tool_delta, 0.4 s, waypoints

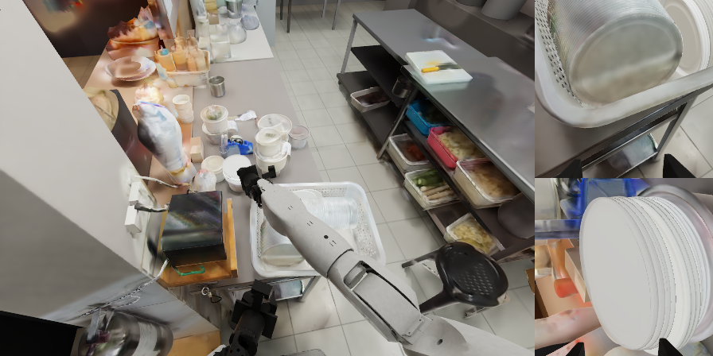R -95 740 596, -39 50 78, 22 87 -45, 36. L -7 694 149, 29 58 77, 94 1 -35, 40. Base. Head -8 53. Camera 896, 0 79 61, 100 0 0

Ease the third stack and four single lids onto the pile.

R502484457499500500501 L500500500500500500501 B500500500 E500499
